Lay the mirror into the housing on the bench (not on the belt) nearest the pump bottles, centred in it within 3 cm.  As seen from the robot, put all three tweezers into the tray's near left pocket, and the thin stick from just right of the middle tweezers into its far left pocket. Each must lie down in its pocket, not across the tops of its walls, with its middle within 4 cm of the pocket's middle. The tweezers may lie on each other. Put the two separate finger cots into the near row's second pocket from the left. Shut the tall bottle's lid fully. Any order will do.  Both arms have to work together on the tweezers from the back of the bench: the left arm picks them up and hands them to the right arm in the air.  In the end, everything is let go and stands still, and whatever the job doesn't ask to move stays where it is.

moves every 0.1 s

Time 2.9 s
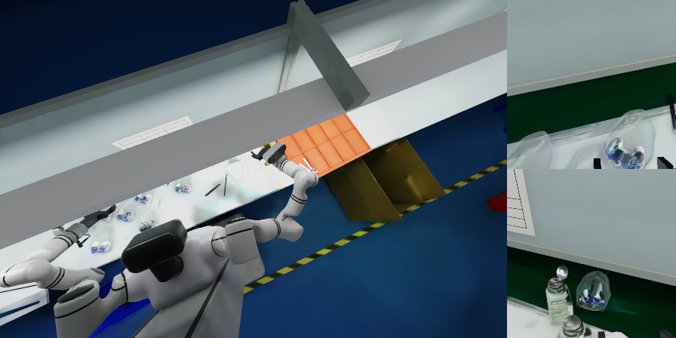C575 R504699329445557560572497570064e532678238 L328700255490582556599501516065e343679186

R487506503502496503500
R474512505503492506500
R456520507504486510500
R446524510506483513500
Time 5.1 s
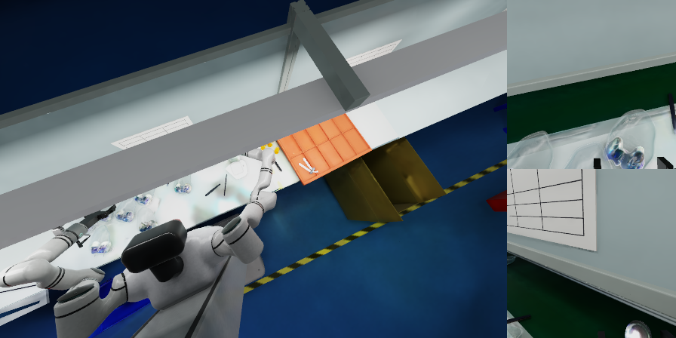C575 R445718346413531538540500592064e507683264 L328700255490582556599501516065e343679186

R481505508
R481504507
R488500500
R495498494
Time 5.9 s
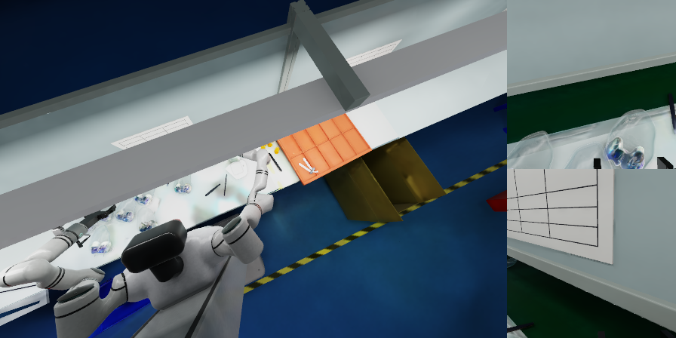C575 R440715344413531538540500592064e505685261 L328700255490582556599501516065e343679186

R502499486
R502501485
R501505485
R501508485
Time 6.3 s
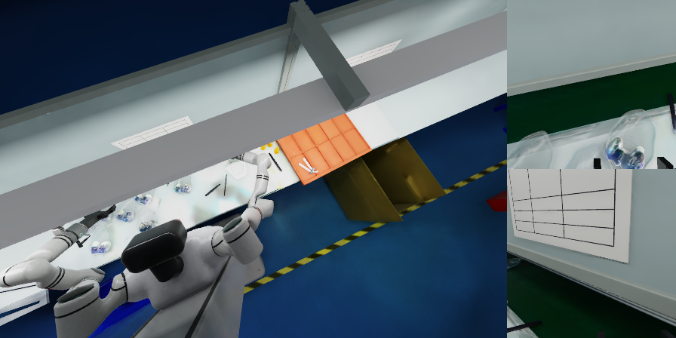C575 R441715338413531538540500592064e505688255 L328700255490582556599501516065e343679186

R501511487
R500513490e504503490
R499512493e505501493
R502511497
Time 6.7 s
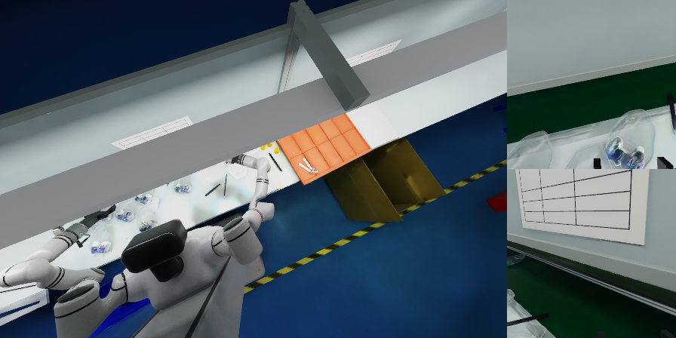C575 R440720334413531537539500592064e505689252 L328700255490582556599501516065e343679186

R502509499
R501509499
R500506500
R500504500
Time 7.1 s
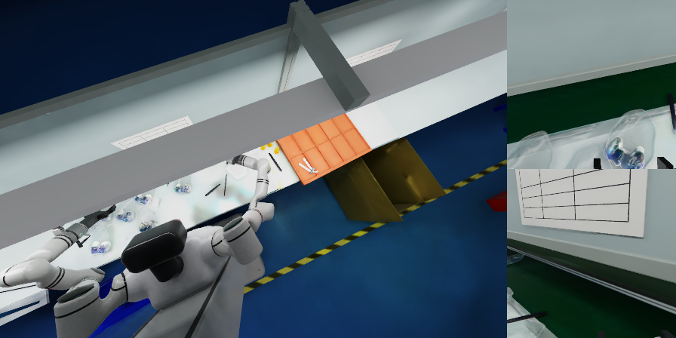C575 R440722335412530538539499592064e505689252 L328700255490582556599501516065e343679186

R500504499
R501504499
R501504499
R501504499
R500504499
R500504499
R501503499
R501503498
R501503498
R501504499
R500504499
R500503499
R502496494495505497500
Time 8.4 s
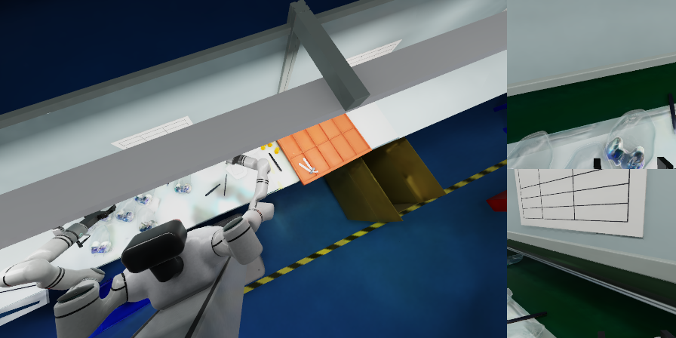C575 R440721334413532539541501591064e505689250 L328700255490582556599501516065e343679186

R503488489491509494500
R513489480487515491500
R522492474484519489500
R525502470482520487500e516499468
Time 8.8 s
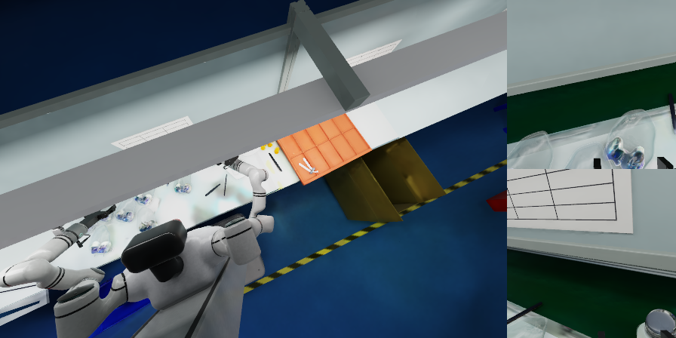C575 R446720325429553547562516577064e505692238 L328700255490582556599501516065e343679186

R524507469482520487500e517496481
R521515470483519485460
R515522469482520486460
R503527468481519488464
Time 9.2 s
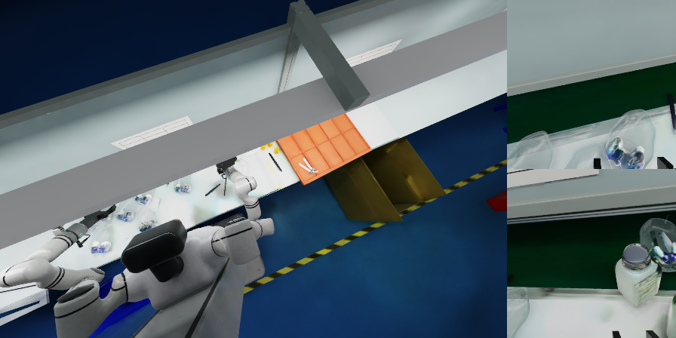C575 R455729312458579545586519547027e504692234 L328700255490582556599501516065e343679186

R499531468480519488483e479503515
R496530467480519488493e481501522
R499529468481518487500
R497524467482518488500
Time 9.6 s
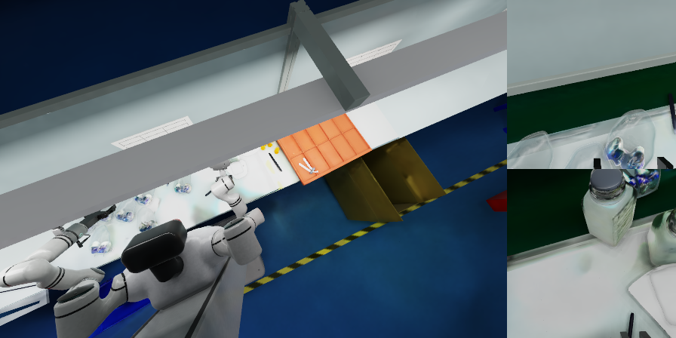C575 R456741300483594530598512517016e495693240 L328700255490582556599501516065e343679186

R494521465482517489500e483496528
R496514474486512492500e490495524
R498508482490507495500
R497503491495503498500
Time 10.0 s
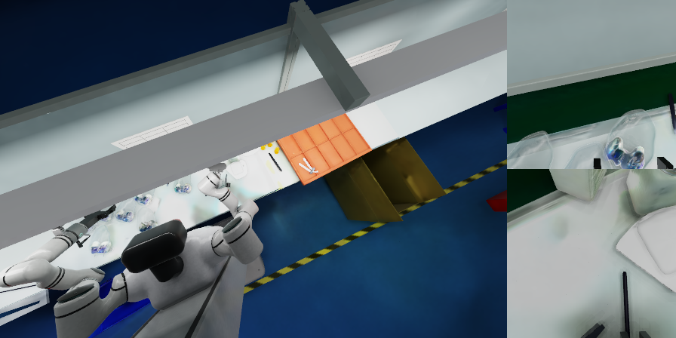C575 R456748289500599512600500494016e489692248 L328700255490582556599501516065e343679186

R495500496
R497499499
R497499499
R497499499
R497499499
R498499499
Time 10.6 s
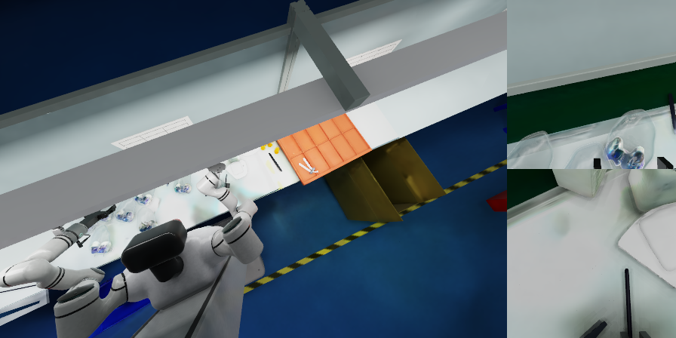C575 R455748288501599510600500494016e488692249 L328700255490582556599501516065e343679186

hold
hold
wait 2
R501503509
R503505518500501500500
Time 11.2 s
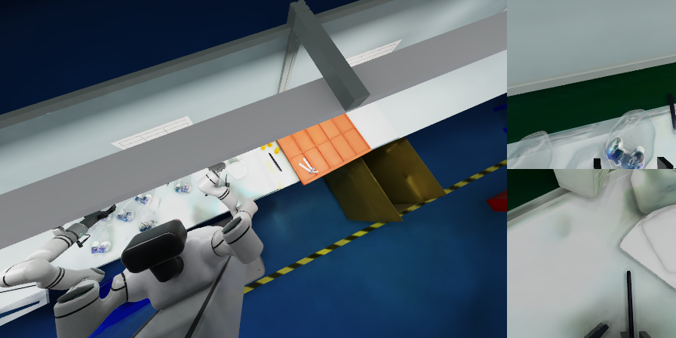C575 R455749290500600510600501494016e488691250 L328700255490582556599501516065e343679186

R504508523501502500500
R504510523e515493521
R503514514e518493518
R504515508
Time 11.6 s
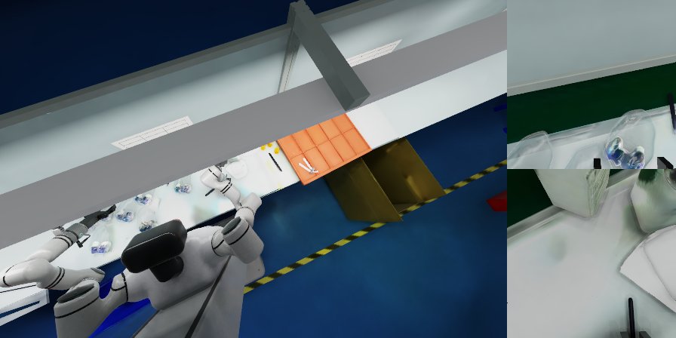C575 R456754297500599511600501493016e493689256 L328700255490582556599501516065e343679186

R502512501
R501507500
R501505500500501499494e511495511
R500504500500501499494e514493514
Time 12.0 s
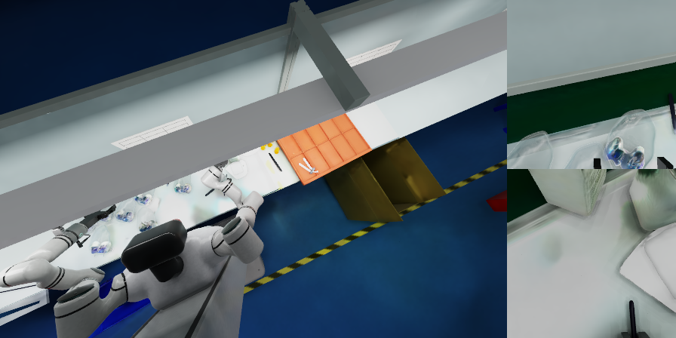C575 R456756297501599511600500491012e495689257 L328700255490582556599501516065e343679186

R500504500
R501504500
R502504499500500500490
R502504499500500500491e507497505
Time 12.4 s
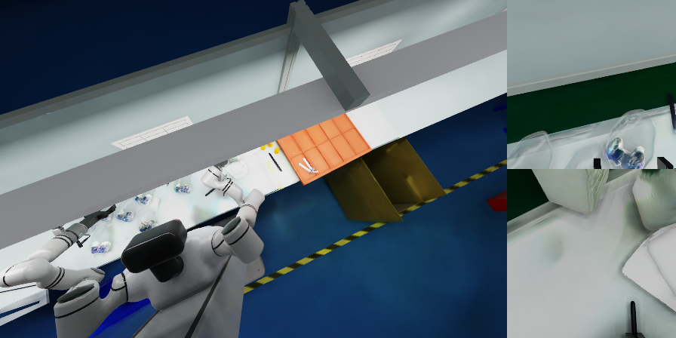C575 R456757297501599511600500492005e497688259 L328700255490582556599501516065e343679186

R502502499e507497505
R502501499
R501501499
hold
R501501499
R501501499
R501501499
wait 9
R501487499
